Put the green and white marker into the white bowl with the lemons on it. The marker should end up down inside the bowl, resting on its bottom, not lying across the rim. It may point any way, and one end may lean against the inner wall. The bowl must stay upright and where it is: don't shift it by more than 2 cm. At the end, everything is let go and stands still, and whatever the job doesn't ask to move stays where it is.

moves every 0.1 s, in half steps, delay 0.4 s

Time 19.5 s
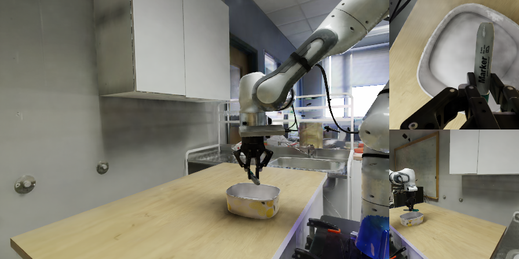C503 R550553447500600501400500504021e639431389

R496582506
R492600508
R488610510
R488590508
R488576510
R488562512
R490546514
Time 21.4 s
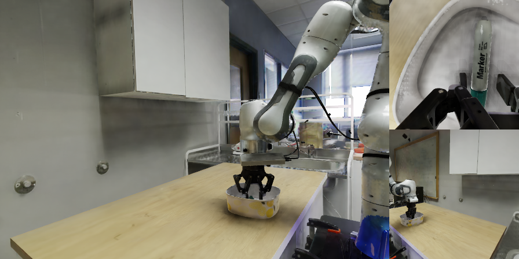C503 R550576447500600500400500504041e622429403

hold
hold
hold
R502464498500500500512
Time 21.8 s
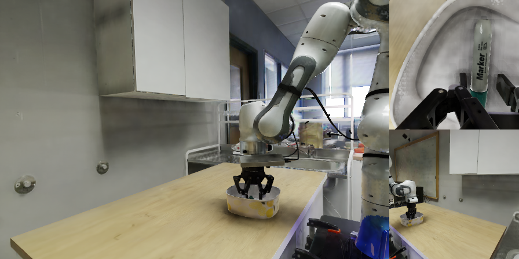C503 R550576447500600500400500504041e622430404

R502428498500500500512
R504380498500500498540
R506340496500500500534
R510332492498500502532
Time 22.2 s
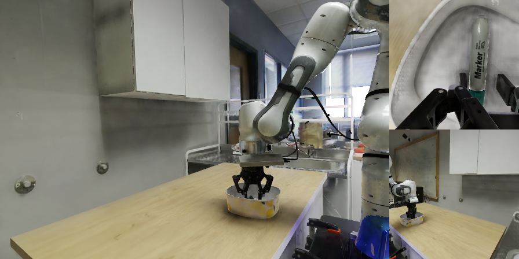C503 R549576448500600500400500504041e622430403

R512338486498498504525
R513388478496498504517
R511436472494496504508
R509474470492496504500
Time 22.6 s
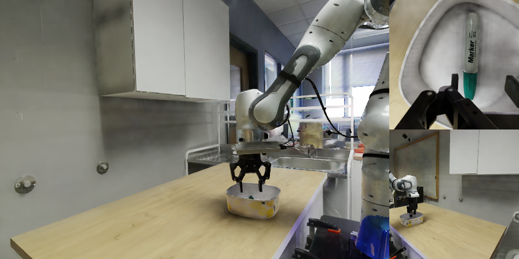C503 R548563450502600502400502505064e629430397

R507492472490496502500
R507498472490496502500
R507498474490496502500
R505496478492496504500
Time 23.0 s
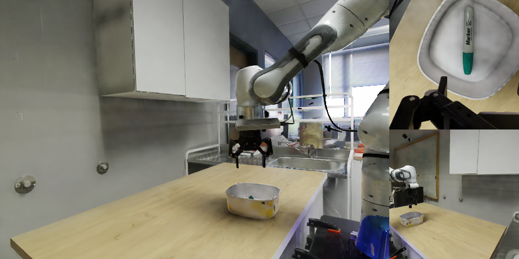C503 R549547451502600505400501506085e639431387

R505494486494496504500
R504496492
R504496496
hold
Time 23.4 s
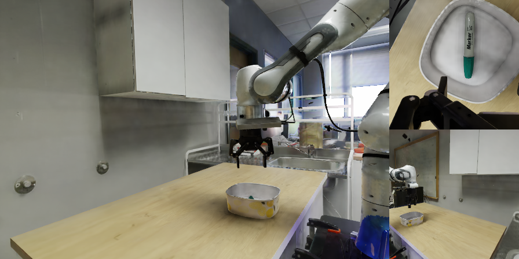C503 R549547449502600502400501505085e640432387

hold
hold
hold
hold
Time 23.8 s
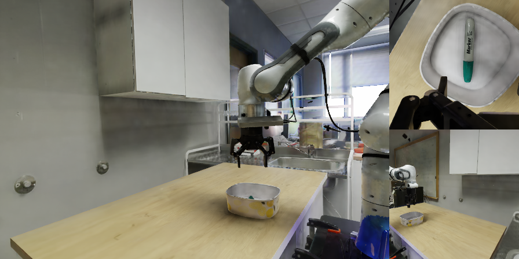C503 R550546447500600500400500503085e641432387

hold
hold
hold
hold
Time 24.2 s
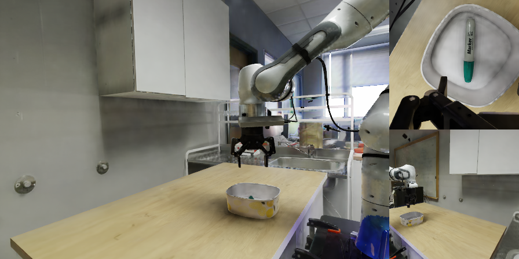C503 R550546447500600500400500503085e642432386

hold
hold
hold
hold
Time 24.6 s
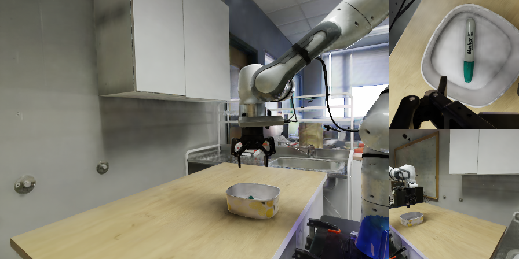C503 R550546447500600500400500503085e642432386

hold
hold
hold
hold
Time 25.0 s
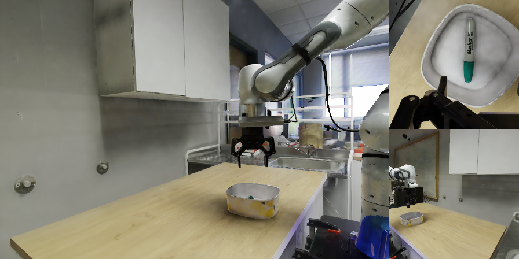C503 R550546447500600500400500503085e642432386

done
